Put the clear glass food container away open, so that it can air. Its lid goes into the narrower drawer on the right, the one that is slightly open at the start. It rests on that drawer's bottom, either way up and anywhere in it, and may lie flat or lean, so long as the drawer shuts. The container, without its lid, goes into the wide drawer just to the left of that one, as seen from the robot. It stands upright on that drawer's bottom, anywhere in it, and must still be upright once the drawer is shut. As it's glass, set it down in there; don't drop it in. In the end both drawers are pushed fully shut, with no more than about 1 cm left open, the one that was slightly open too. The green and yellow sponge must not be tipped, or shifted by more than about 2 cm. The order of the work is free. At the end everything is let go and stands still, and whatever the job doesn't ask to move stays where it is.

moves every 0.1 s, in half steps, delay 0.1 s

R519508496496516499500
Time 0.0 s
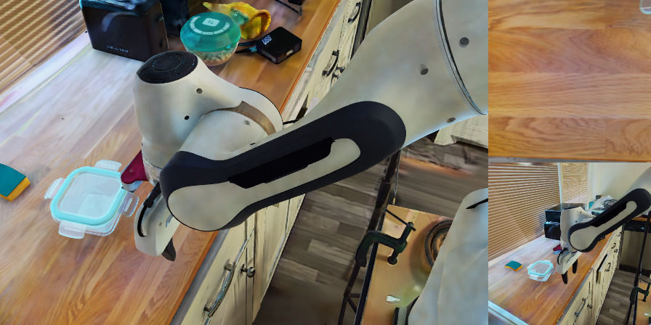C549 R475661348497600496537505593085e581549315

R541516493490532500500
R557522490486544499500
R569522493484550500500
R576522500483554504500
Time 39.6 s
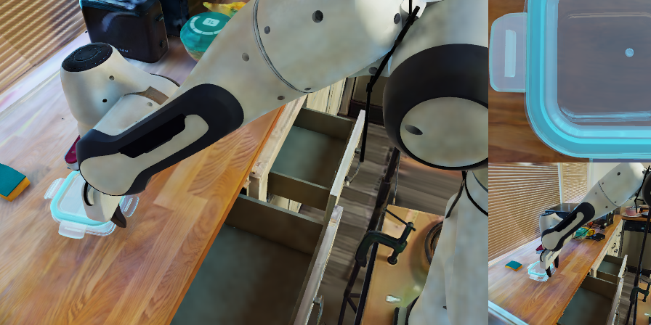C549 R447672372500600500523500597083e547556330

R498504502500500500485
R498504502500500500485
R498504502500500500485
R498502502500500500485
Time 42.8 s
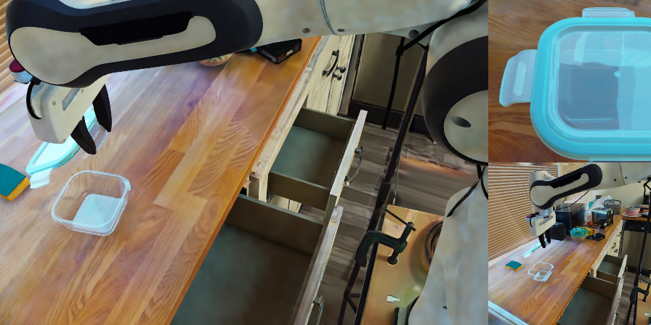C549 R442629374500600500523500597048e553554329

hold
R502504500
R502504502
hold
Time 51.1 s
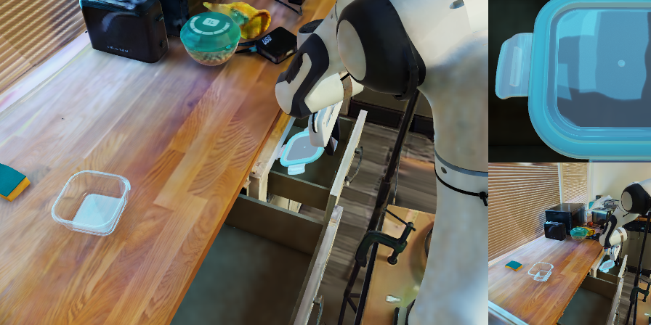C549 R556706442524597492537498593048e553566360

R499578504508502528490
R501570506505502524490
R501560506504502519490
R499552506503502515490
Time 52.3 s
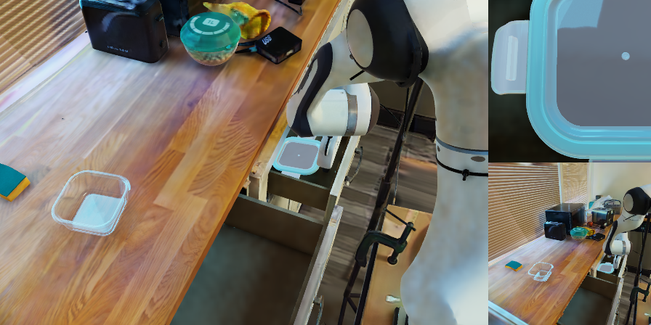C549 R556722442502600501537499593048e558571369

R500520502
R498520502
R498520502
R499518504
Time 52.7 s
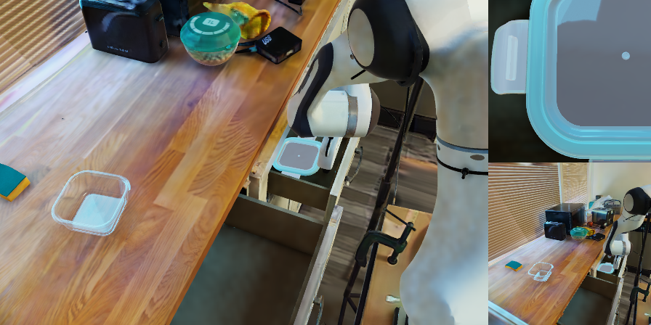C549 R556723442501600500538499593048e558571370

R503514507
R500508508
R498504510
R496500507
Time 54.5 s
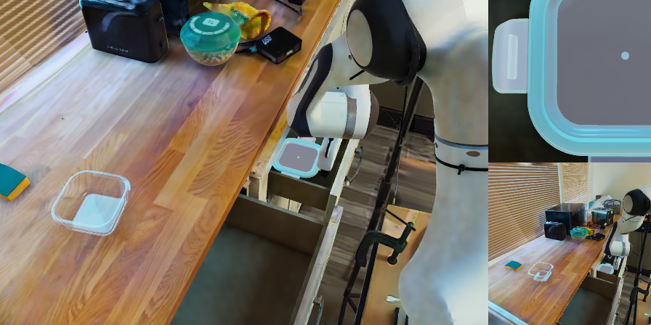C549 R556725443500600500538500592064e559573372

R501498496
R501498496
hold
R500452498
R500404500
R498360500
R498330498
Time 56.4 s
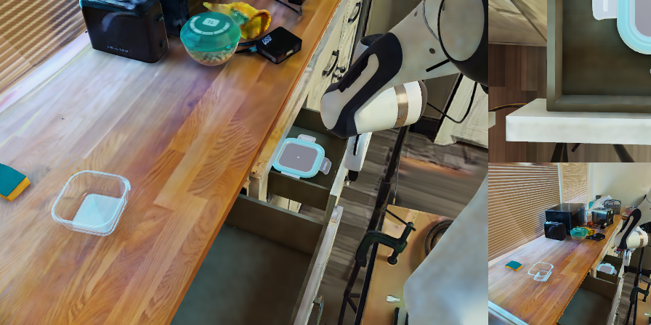C549 R566700418507600494538503593065e573553343

R484542497507502497500
R477542511507504497500
R471536522505504497500
R466530525505502497500
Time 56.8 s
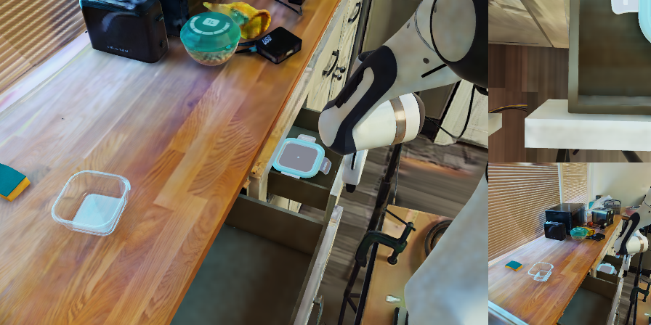C549 R564705414506600495537502593065e571553344

R464524531
R461518537505504497500
R449518544507504506500
R434520549507504514500
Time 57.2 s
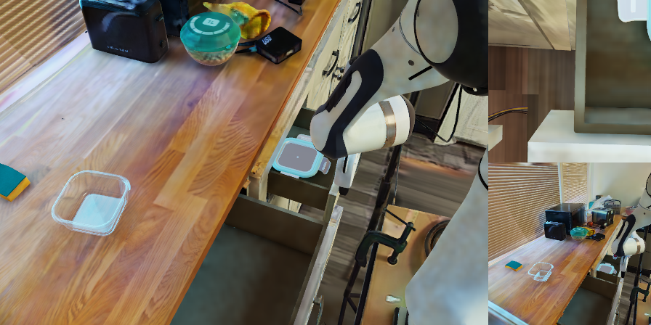C549 R561708415506600495538503593065e568555347

R418522556509502523500
R411524558509502526500
R411526558510502531500
R415526559508502530500
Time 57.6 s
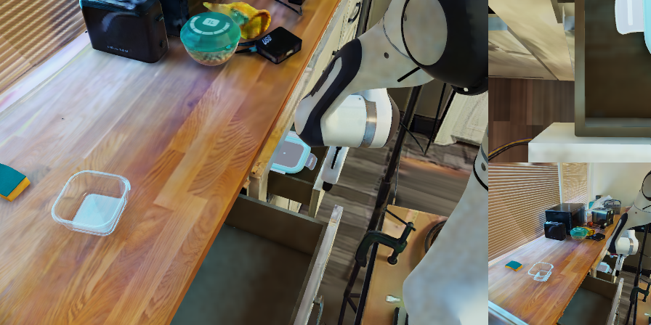C549 R550709419493600497539505592065e566556350

R417526560508504530500
R417526560508504530500
R415526561507504532500
R413526561507504532500
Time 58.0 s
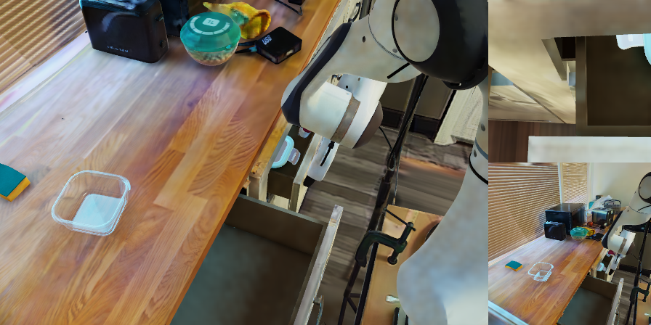C549 R539710423476597500538509592065e565559355

R413524561506504528500
R413522559504502521500
R414518557501502515500
R414514555500502510500
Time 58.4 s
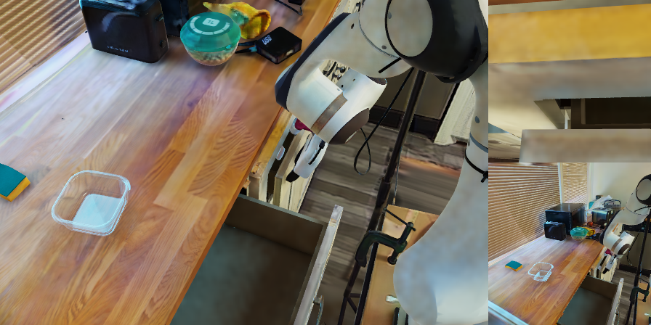C549 R529712428464593504537511592066e564562361

R417512551500504508500
R424510547499506506500
R431510542499506504500
R447510535
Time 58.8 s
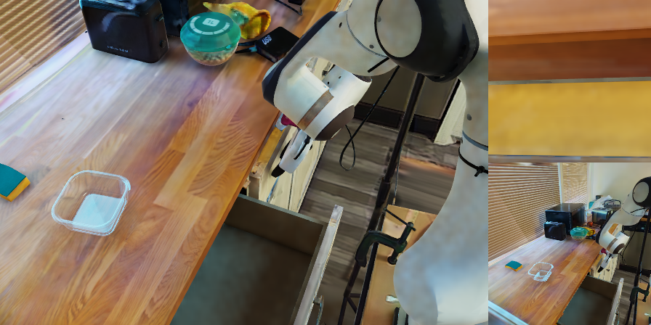C549 R521713432461592504536512593066e563565364

R447508535
R440508538
R436508539
R431508542
R425508545
R420508548
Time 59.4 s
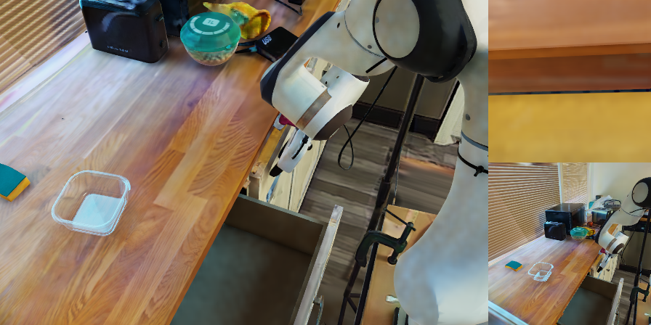C549 R520713432461592504536512592066e562565364

R416508547501504504500
R416508547501506504500
R416508547501506504500
R416508547501506504500
R416508547501506504500
R416508547501506504500
R416508547501506504500
R416508547501506504500
R416508547501506504500
R416508547501506504500
R416508547501506504500
R416508547501506504500
R416508547501506504500
R416508547501506504500
R500500500500500500500
hold
R509500496
R509500496
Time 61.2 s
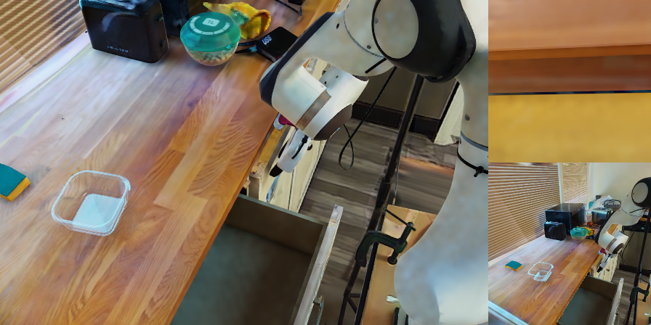C549 R521713432462592503536512593066e562565364

R509500498
R506498499
R505496503
R503496503
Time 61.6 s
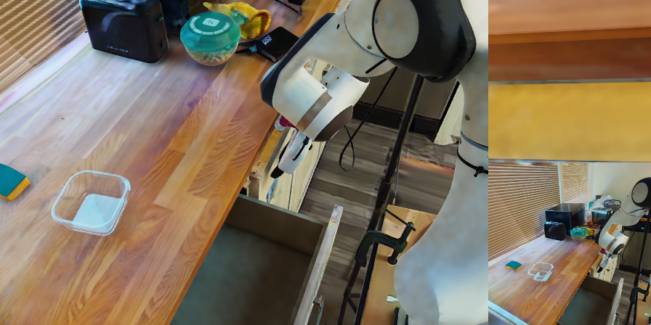C549 R521713431462592503536512593066e562565364

R503496503
R529474490510504490486
R554452477519506478486
R547412463514502474493
R527414461509500479500
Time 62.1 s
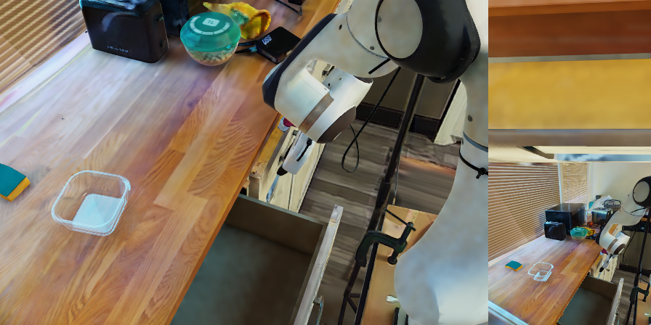C549 R526712431467594507537506593053e563563361

R504384456498498481500
R492364451492496480500
R490348444486496479500
R490334443484498478500
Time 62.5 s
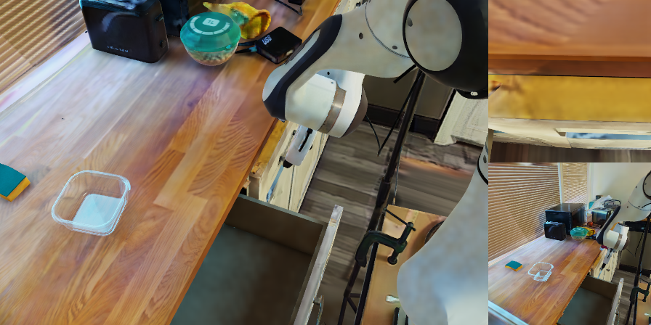C549 R527697426477597506535503593053e566555346

R492330443486498479500
R485344448487496477500
R473358455487496475500
R448396466490496481500
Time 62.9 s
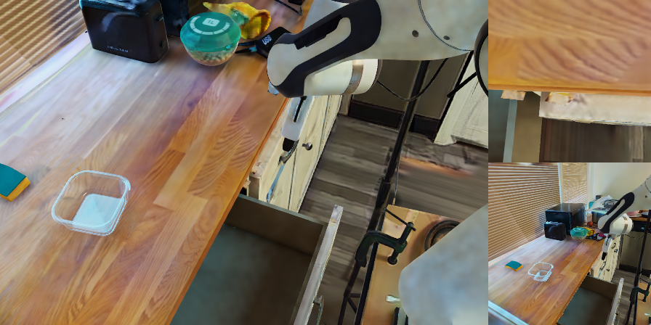C549 R525673417486599496533509594053e574549327

R427430476493498486500
R426460484496498489500
R421482489496500489500
R416494492498500491500
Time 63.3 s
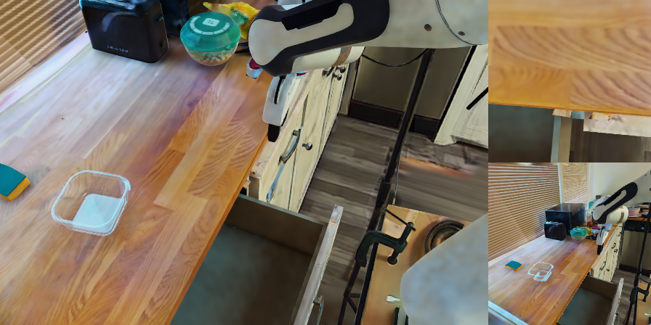C549 R515661411490599491531512594053e575549321

R407500496498500491500
R421506503497500493500
R418508502495500493500
R411508503495500493500
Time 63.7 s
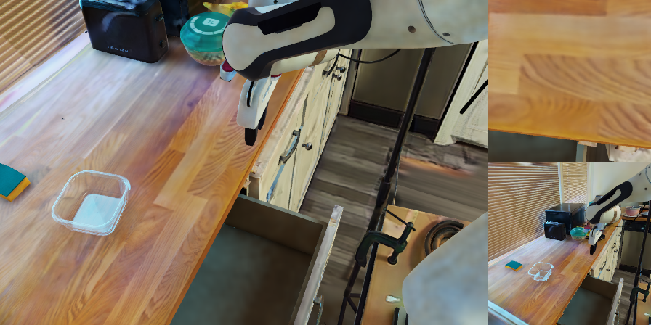C549 R504660407491599490529512595053e573549323

R400506498493500494500
R414504501495500495500
R408506500495500495500
R406506500495502495500
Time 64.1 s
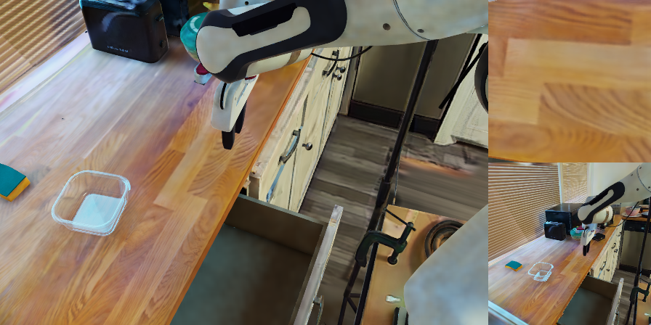C549 R493660404492599488527514595053e569550327

R397504496495502495500
R410506499495502495500
R406506498495502495500
R404508497495502495500
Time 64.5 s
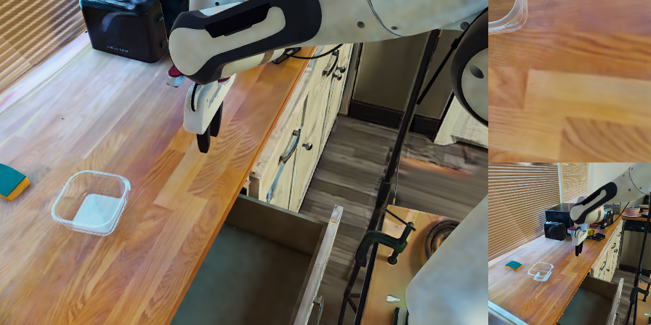C549 R481660401492599485526516595053e565551331

R395506495495500495500
R410508499495500495500
R406508498495500495500
R402510499495502495500
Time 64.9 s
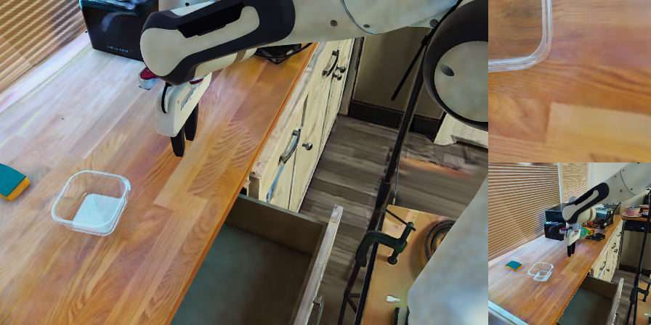C549 R470659398492598483525519595053e560553336

R394508497497502495500
R408510500497502495500
R406512498497502493500
R404512497497500493500
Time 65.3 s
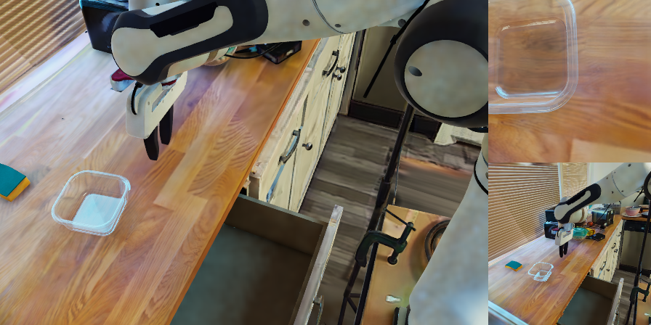C549 R458659395491598480524522595053e554556340

R398510496497500493500
R410512501499500494500
R417514504502502492500
R429514507502502492500
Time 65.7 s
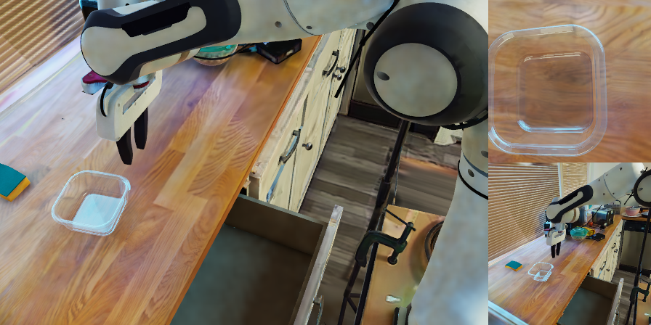C549 R446659392491597477522525594053e548559344

R435514508502502492500
R441514509502502492500
R449514509504502493500
R455514511504502493500
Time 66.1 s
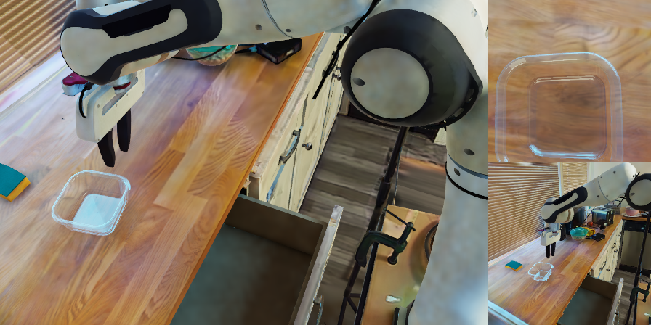C549 R439659391492597475521526594053e544563347

R461514510504502493500
R463514510504504493500
R465514511504504493500
R465514511504504493500
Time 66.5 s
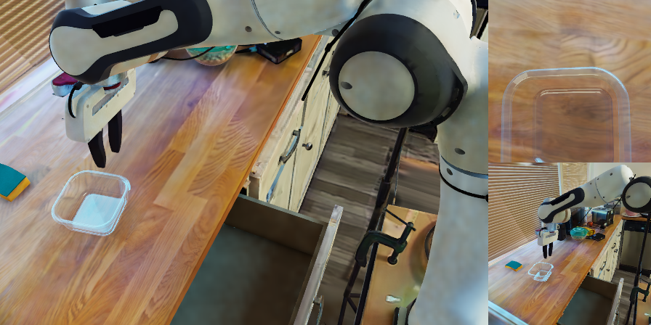C549 R435659390492596474521527594053e541565348

R469516512506502493500
R475516513506504493500
R479516512506504493500
R483516513506504493500
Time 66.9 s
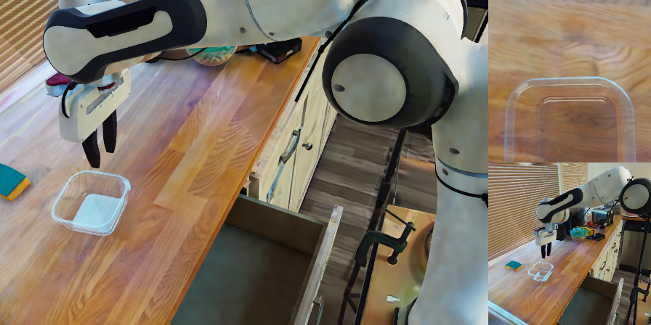C549 R433659390491596474521527594053e540566349

R485514513506504493500
R485514513506504493500
R483512511503502495500
R486510507
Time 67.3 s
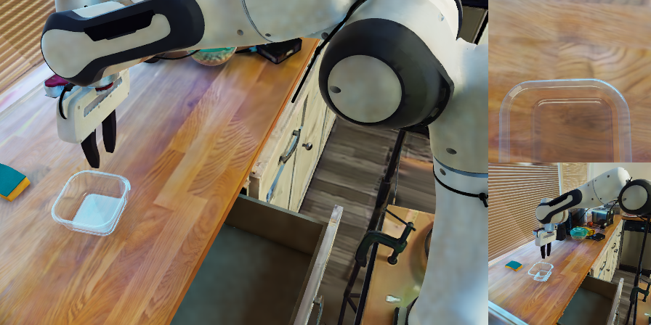C549 R432659391493597476522525594053e539567349

R493506505
hold
R502496500
R504494499
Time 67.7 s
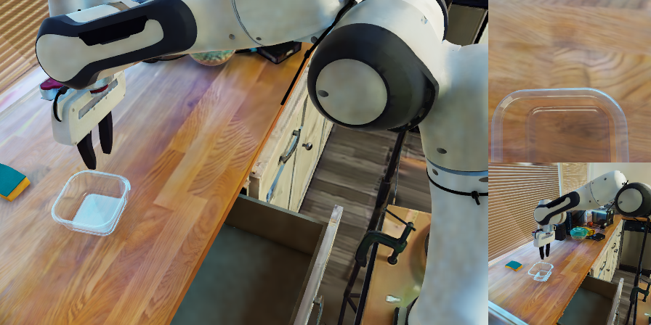C549 R430661392494597476523525594053e537569351

R504494499
R507496497
R507498497
R507498497
R507498497
R507498497
R507498497
R505518495
R506538493
R506536493
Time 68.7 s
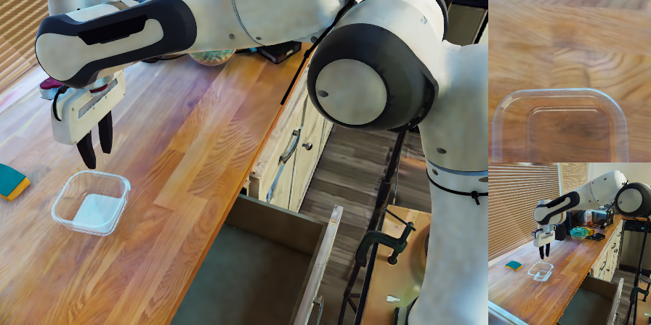C549 R431661391495597476523525594053e537569351

R501544496502498500500
R495546497
R490546500503498505500
R487540501503498505500
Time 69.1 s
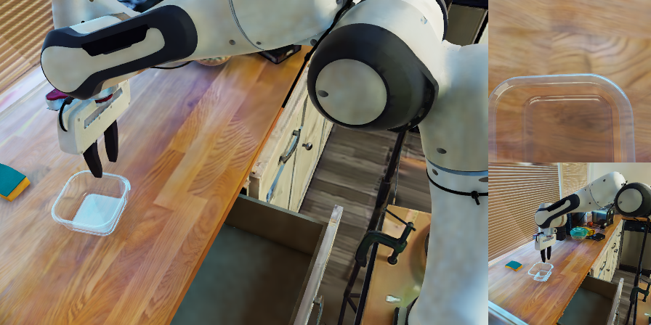C549 R433666390496597475523525594053e537569351

R485538503503496505500
R485536503503496505500
R483536504503496505500
R483538504503496505500
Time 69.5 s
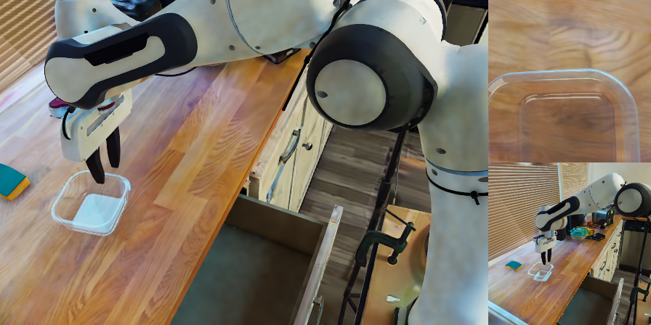C549 R433669389497597475523525594053e537569351

R485538505501496504500
R485538505501496504500
R484534507503496505500
R484528507503496507500
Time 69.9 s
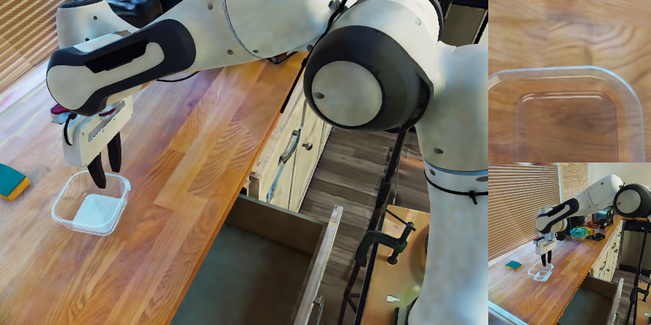C549 R433672389497597475523525594053e536570351

R484522507503496507500
R484518507503496505500
R484516507501496504500
R484516507501496504500
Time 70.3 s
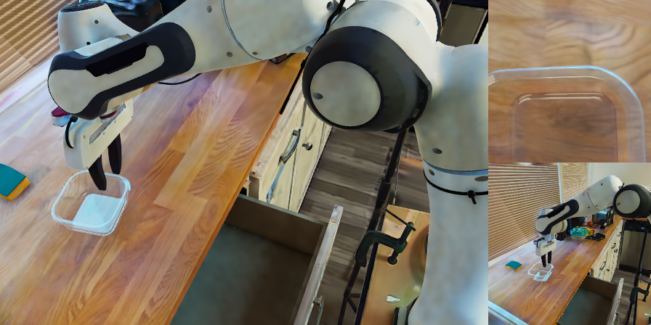C549 R433673389497597476522524594053e536570351

R486516507
R489512506
R493508505
R493500503
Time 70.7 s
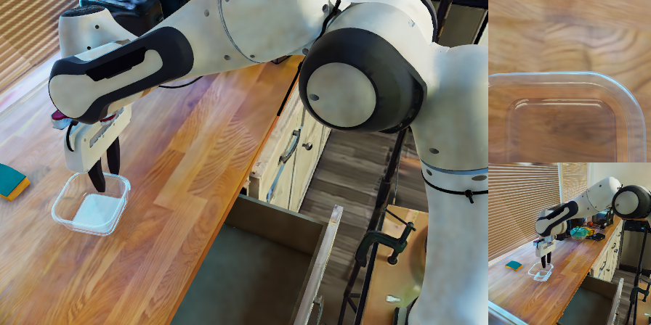C549 R432676389495597476520524595053e535571352

R495496503
R497494503
R500496502
hold
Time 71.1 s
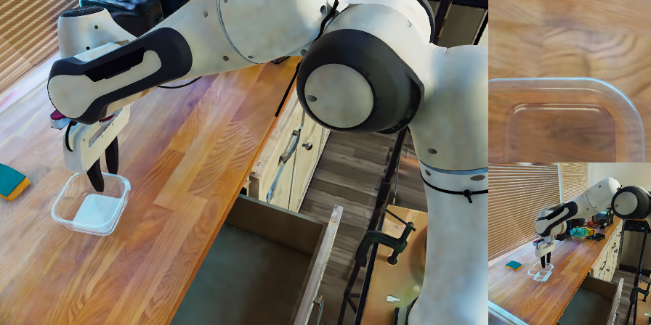C549 R431676389495597477520524595053e534571352

hold
hold
hold
hold
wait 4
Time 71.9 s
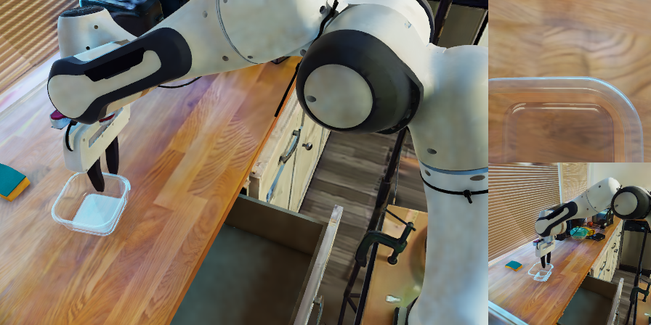C549 R431676389495597476520524595053e534571352

hold
hold
R500498500500502500460
R500498500500502500460
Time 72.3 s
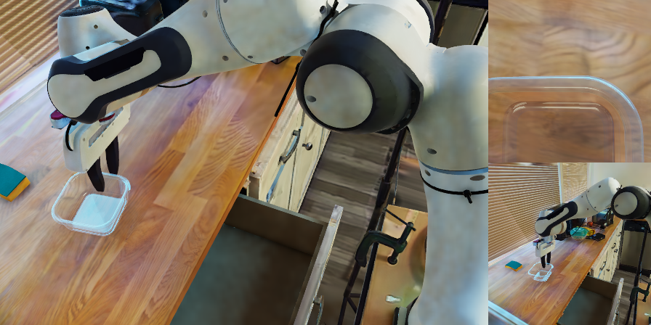C549 R431676389495597476520524595045e534571352

R500498500500502500462
R498500498500502500481
R498500498500500500492
R498500498500502500492
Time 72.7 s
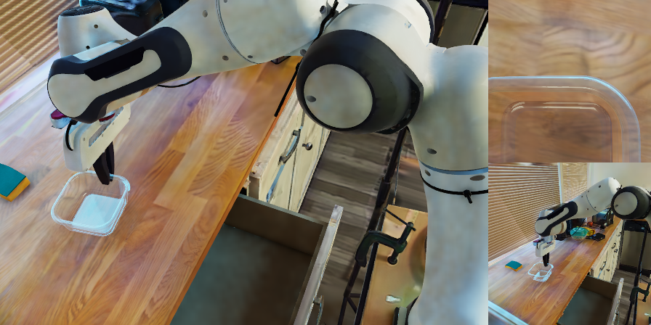C549 R431675390495597476520524595009e534571352

R498500498500502500492
R498460498
R498420498
R500420500
R500430500
R504452499
R507470495
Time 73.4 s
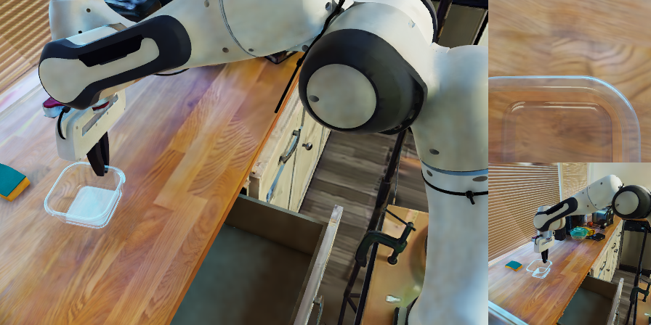C549 R430669390496597476520524595009e535571351

R509480496
R509480496
R507480495
R507482495
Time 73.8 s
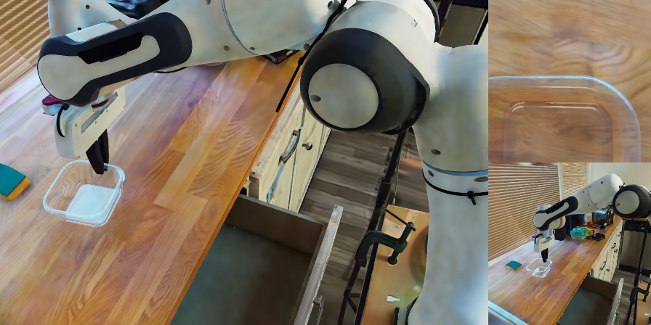C549 R430667390496597476521524595009e535570351

R507488495
R507496497
R507504497
R504506499
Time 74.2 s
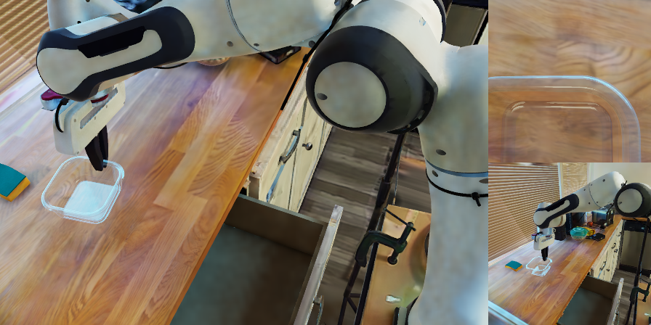C549 R431665389495597476521524595009e536569350

R500506500
R498502502
R495500503
R495500503
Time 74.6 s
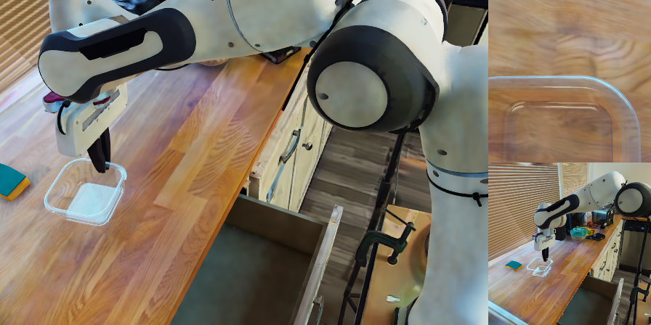C549 R432666389496597476521524595009e537569350

R495500503
R495500503
R495500503
R495500503
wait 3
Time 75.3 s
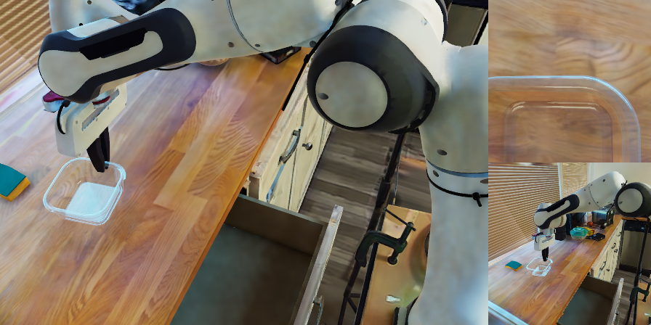C549 R431665389495597476521524595009e537568350

hold
R525500487
R553500475500502502492
R580500462500504500492
R580498464
R591494461502502500492
R593492457
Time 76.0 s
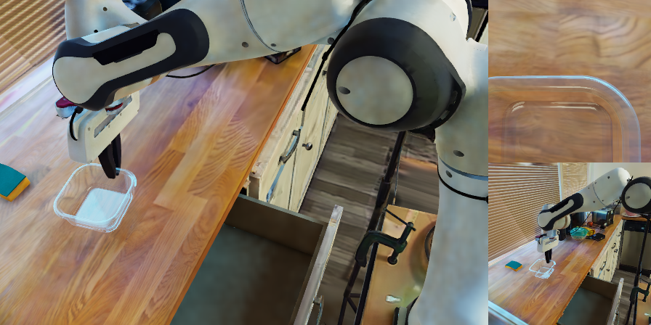C549 R438666385495597476524525594009e542564346

R600494454502502500492
R584494461
R586494462502502500492
R589494460502502502492
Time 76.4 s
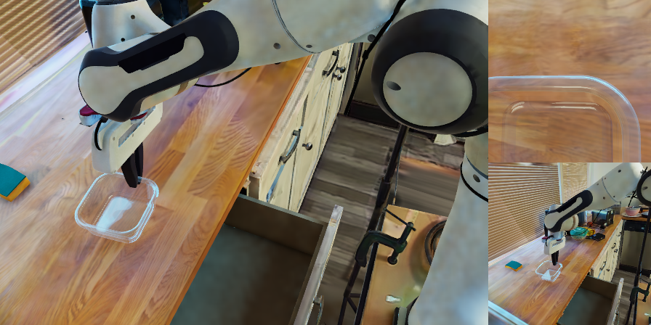C549 R450666380494597476527525593009e550557340

R595496458502502502492
R581496467
R583494465504502501492
R586492464
